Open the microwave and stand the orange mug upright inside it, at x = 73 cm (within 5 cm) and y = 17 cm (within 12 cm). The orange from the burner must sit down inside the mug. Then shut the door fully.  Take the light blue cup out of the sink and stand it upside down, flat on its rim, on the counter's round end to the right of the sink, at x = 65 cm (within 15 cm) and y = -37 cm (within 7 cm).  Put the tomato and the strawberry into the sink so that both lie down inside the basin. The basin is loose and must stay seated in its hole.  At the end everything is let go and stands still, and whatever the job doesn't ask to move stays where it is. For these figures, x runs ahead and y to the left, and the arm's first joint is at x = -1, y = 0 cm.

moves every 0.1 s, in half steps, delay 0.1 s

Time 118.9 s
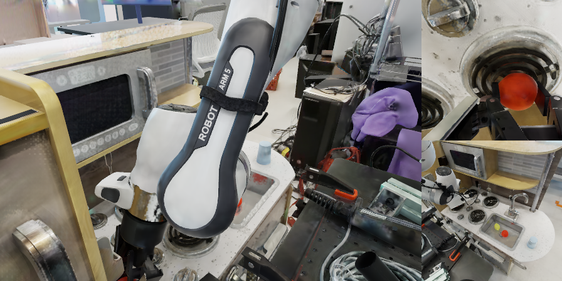C529 R459623333471593479558499418039e545476349

R495514496499500502461
R495514494499500502461
R498514493498500499461
R498514493
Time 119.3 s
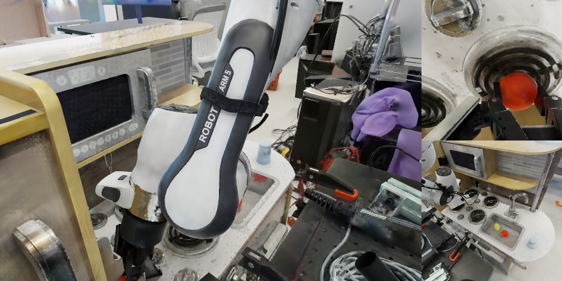C529 R459623334470593479558500418039e545476349

R498514493
R498514493
R498514493
R503504497
R511494499498502499490
R526478516499510498490
R542460535500518494490
R561456556498528491490
R577452571500536487490
R577456569500534487490
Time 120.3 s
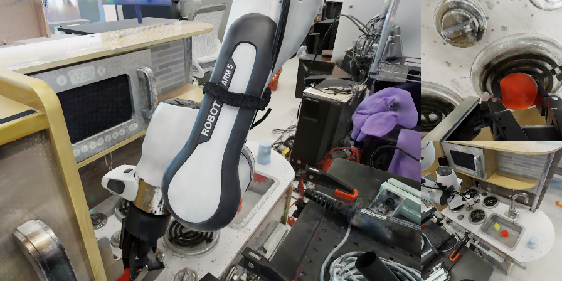C529 R461621339470594481551499414039e547473349

R581464564498536485490
R582470560498538485490
R580476555498536487490
R581478558498536487490
